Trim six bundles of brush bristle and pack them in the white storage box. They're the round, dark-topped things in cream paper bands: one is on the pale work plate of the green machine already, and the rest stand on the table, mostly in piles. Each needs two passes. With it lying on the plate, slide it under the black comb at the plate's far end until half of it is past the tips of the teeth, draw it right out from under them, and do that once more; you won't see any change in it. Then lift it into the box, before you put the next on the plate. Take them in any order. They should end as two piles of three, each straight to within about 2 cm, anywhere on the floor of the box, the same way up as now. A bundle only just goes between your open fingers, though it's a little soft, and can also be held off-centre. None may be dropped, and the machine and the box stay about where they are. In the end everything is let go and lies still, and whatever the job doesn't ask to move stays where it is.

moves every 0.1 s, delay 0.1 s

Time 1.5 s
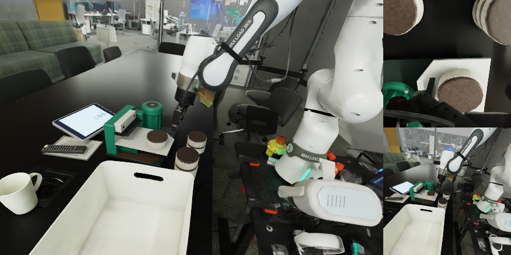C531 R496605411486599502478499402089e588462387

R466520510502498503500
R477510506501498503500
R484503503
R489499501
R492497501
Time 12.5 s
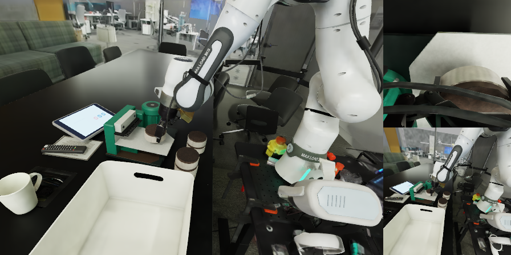C531 R479622414481598504484501401077e566475390

R499461430
R500457424
R502454423500500497490
R502453426500501497490
R502454428500501497490
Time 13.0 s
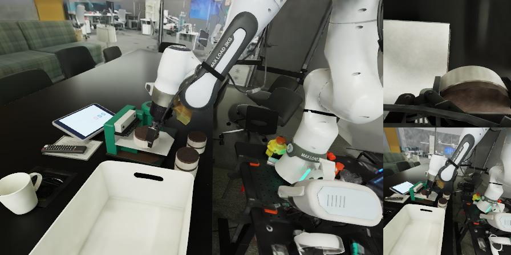C531 R476609388480598502486500401077e573469381

R501456430500501497490
R499457430500501497490
R496470427501501497490
R493483423501501497490
R492506422501501497490
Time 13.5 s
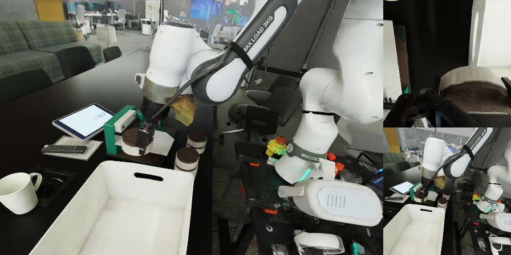C531 R475593356480598501489499401077e582465374

R490524422501501497490
R488544427501501497490
R485557431502502497490
R481566434502502498490
R479570435
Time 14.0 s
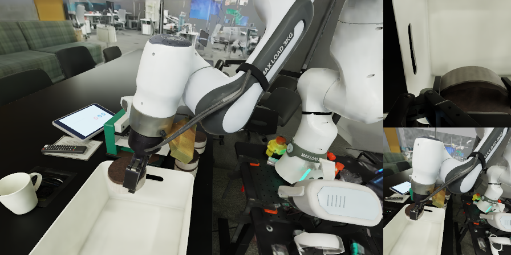C531 R476604328482598501490499400077e574471364

R478573436
R478573436
R478572437501501500490
R478570438
R479563445
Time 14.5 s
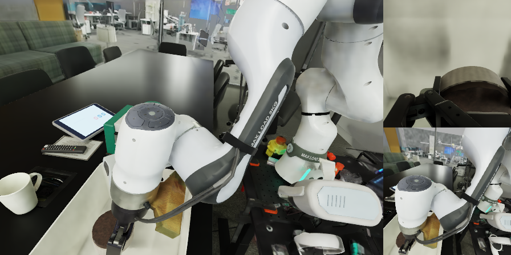C531 R474625307484599501491500400077e562486351

R480556451
R482546465
R484538477
R486529488
R488523495
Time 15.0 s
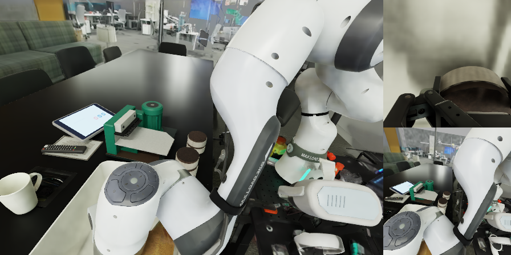C531 R471642293484599501491499400077e555501341

R490518497
R492515498
R493512499
R494510499
R494509499
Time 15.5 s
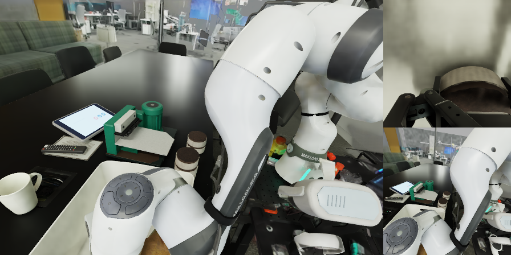C531 R470645292484599501491499400077e554505340

R494508499
R495508499
R496508499
R498506499
R499503499
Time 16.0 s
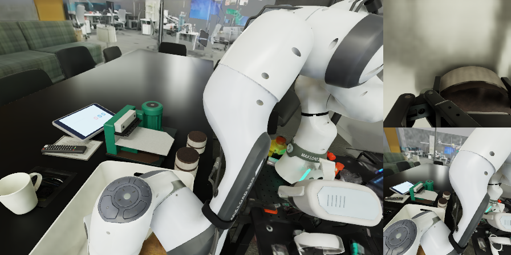C531 R469647292483599502490500401077e553507339

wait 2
R501499502
R501499502
R502499502
R502499501
R502499501
R502499501
R502499501
R502499501
R502499501500500499514
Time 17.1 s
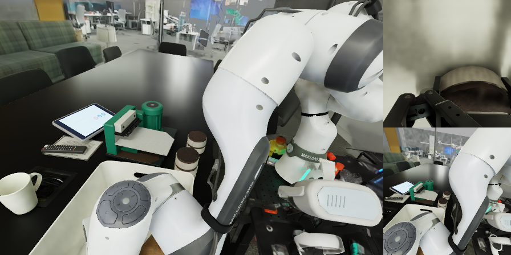C531 R468648291482598502490500401077e553508338

R502499501500500499513
R502499501500500499513
R501499500500500499507
hold
hold
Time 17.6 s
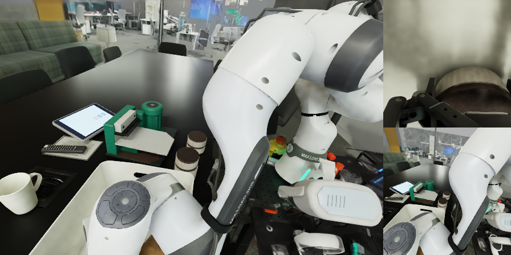C531 R468648292483598503489501401089e553508338

hold
hold
hold
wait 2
R502489500
R504478500
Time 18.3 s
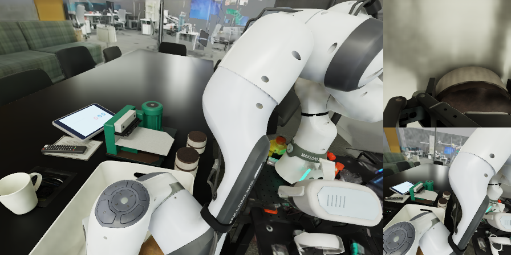C531 R468647292483599502489501401089e554506339

R510460508
R517446517
R527436535
R535430550500498499500
R542430563
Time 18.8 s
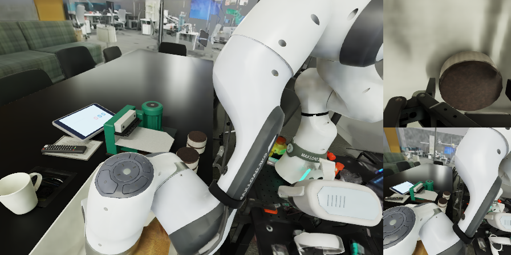C531 R470630296483598502489500401089e559494344

R547433571
R551439575
R553444577
R554450578500498501500
R554455580
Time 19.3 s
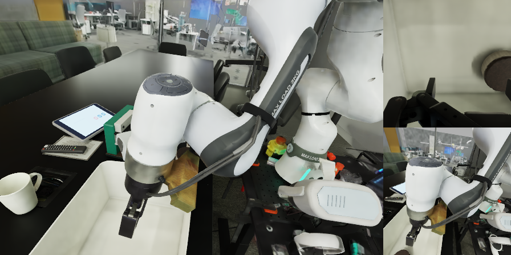C531 R483609321485599503490501401089e575472360

R554462581499497502500
R553466582499497502500
R552474582498498503500
R550481581498498503500
R549493579498498504500
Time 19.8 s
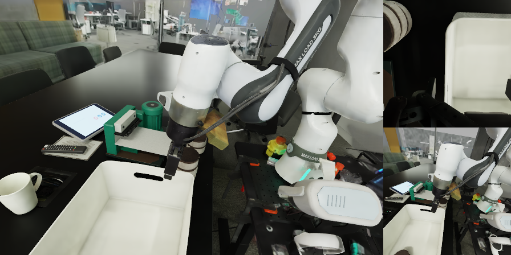C531 R499598349486599504491503400089e593461375

R547504577497498504500
R543520571498498505500
R539533566498498505500
R530540552499498505500
R521542540499498504500
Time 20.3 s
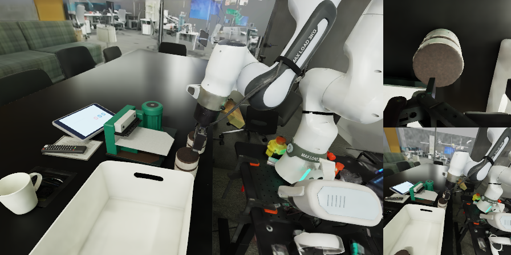C531 R516604378486599502492501400089e604458384

R510535526500498504500
R502529517501498503500
R496518509502498503500
R493510505502499503500
R491504503501499504500
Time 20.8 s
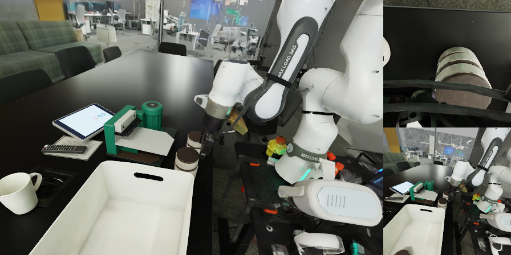C531 R523615386486599500493499400089e596459383

R490501503501500504500
R490500503501500504500
R490500502501500504500
R492500503501500503500
R495501503
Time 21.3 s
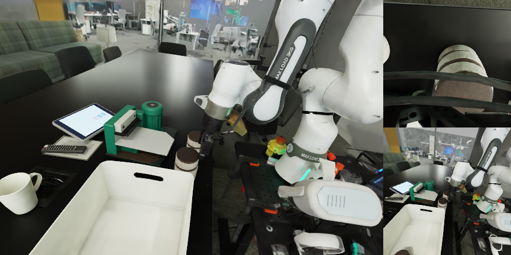C531 R521615387484599501494500400089e595460383

R497501502
R498500501
hold
hold
hold
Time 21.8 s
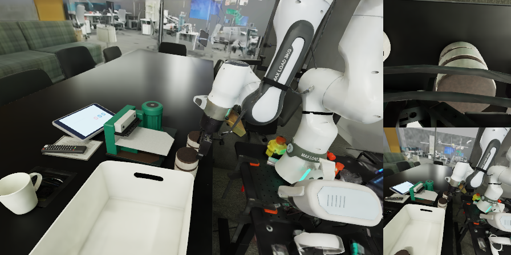C531 R520615387483599501494500400089e593460382

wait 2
R501509500
R501517500
R500528500
R499536502
R492535504
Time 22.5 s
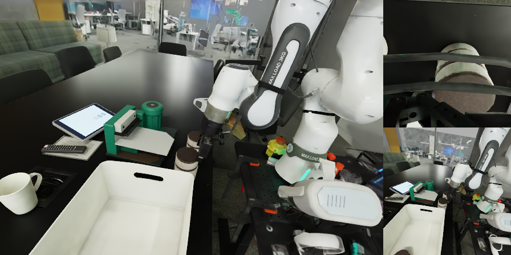C531 R520619387482598501494500400089e589462381

R485531503
R480521501
R479513499
R485507499
R491503499
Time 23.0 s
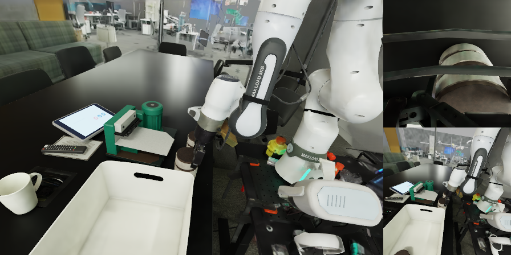C531 R516627388483599502494501400089e576467383

R496501499
hold
hold
hold
hold
hold
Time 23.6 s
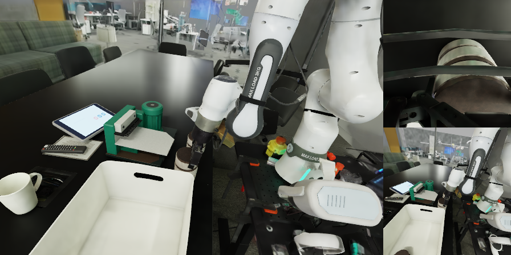C531 R515628388483599501494500400089e575468383

hold
hold
hold
hold
hold
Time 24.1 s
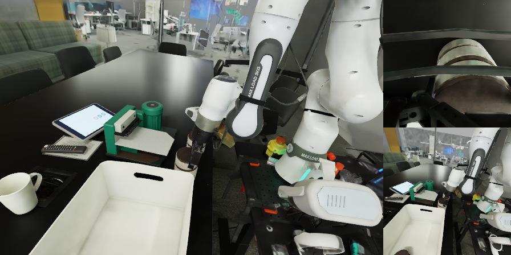C531 R514628388483599501494500400089e575468383

R500500500500500500460
R501500500500500500460
R500500500500500500460
R501501500500500500460
R501501500500500500460
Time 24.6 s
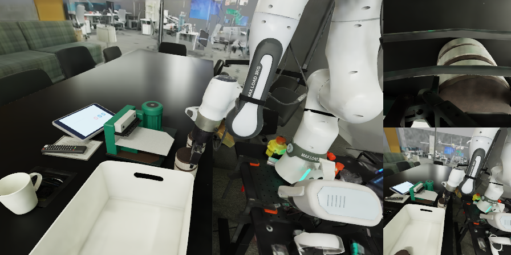C531 R514627388483598501494500400080e575468383

R501501500500500500460
R501501500
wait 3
R501493500
R501484500
R496476504
R492468508500501500490
R476466521500503500490
R461467532500504500490
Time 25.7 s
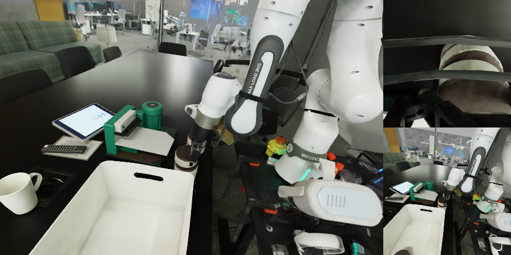C531 R512624390483598502492501400080e577467384

R447477543499505500490
R439487550499505499490
R437498553500505499490
R437508553500505499490
R445514545500504498490
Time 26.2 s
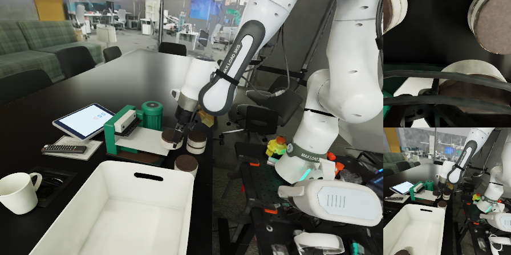C531 R495618406481598503486500401080e576468387

R452517537499503498490
R464515526
R473512517
R483505507
R489499501
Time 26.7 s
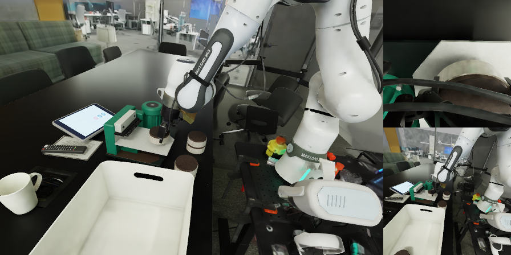C531 R482626419483598504482501402080e564476392

R492495499
R494492498
R496492499
R497492499
R499494499
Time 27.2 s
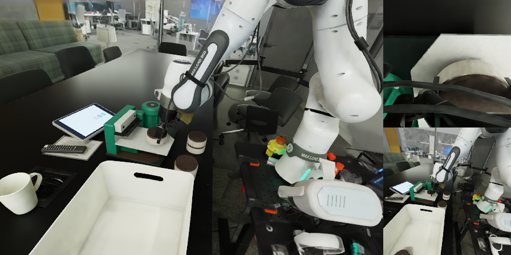C531 R480626418483598503482500402079e563478393

R501495499
R502496500
R502497500
R503498500
R503499500
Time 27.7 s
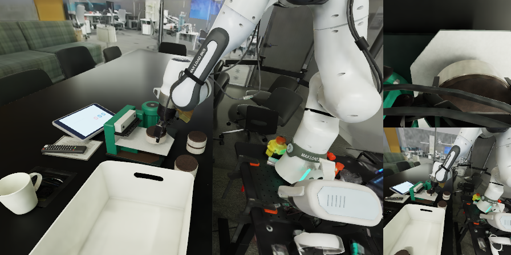C531 R479624418483599502482499402079e563477393

R503500500
R503500500
R503500500
R502500500
hold
